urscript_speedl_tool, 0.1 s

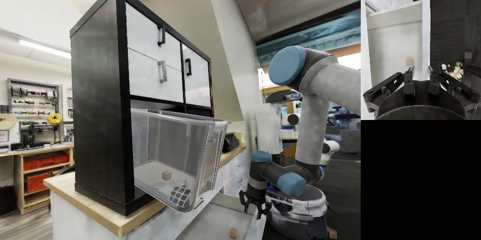R 310 429 702, -8 96 27, 78 22 -58, 40. Camera 281, 0 -4 100, 100 6 0

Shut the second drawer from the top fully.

speedl(in_tool([0.002, 0.055, -0.007, 0.05, -0.03, 0.02]), a=5)
rq_move(135)
